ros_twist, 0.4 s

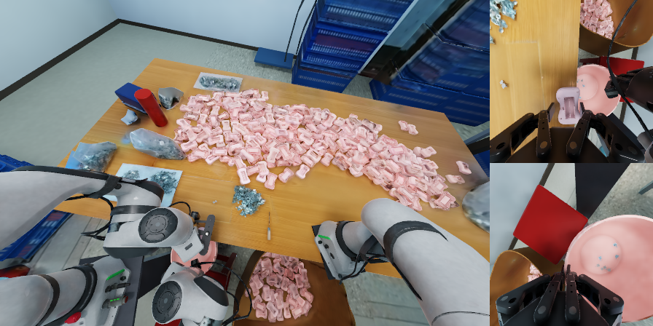R -61 136 -82, -8 -2 -100, 97 21 -9, 7. L 109 144 17, -4 1 -100, -96 28 4, 59. Camera 81 -13 699, 44 -14 -89, -14 -99 8

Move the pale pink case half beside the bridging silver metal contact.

right_twist: {linear: {x: 0.000, y: 0.000, z: 0.000}, angular: {x: 0.00, y: 0.00, z: 0.00}}
right_gripper: {position: 0.000}
left_twist: {linear: {x: -0.003, y: 0.000, z: -0.001}, angular: {x: -0.01, y: 0.01, z: 0.01}}
left_gripper: {position: 0.055}
